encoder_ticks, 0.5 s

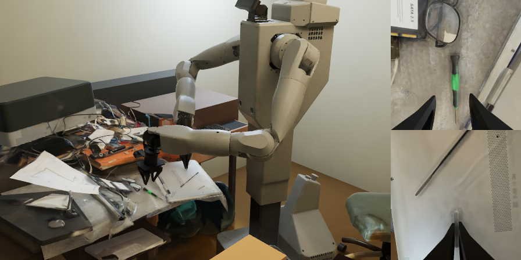R joints -56 -47 97 107 -36 -45 18, 420 -40 38, 6 36 -93, 99 -11 2, 5. L joints 35 24 -43 -77 -35 50 78, 637 113 71, 6 -17 -98, -93 -36 0, 40. Camera 993 1710 896, -31 -89 -34, -94 33 0
1415,1517,3153,3266,1639,1541,2256,5,2445,2326,1558,1176,1644,2618,2941,40

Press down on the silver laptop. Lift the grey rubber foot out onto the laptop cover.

1426,1518,3137,3261,1653,1538,2269,3,2445,2325,1554,1178,1644,2618,2939,40
